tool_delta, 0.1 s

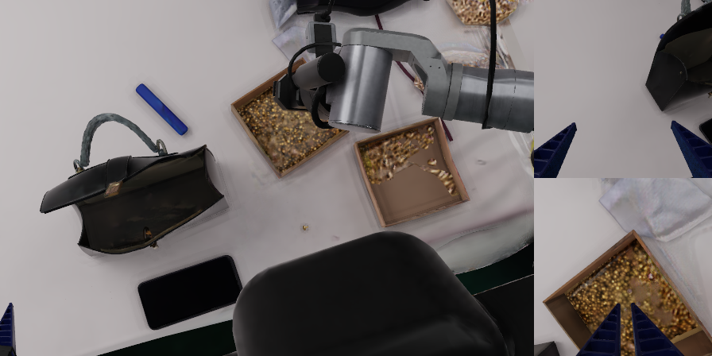R 52 1045 300, -24 94 25, 97 25 1, 14. L -401 898 -29, 8 59 81, 100 -2 -9, 103. Camera 1096, 0 99 16, 100 0 0

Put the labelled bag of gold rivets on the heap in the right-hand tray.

R503496487500500500499
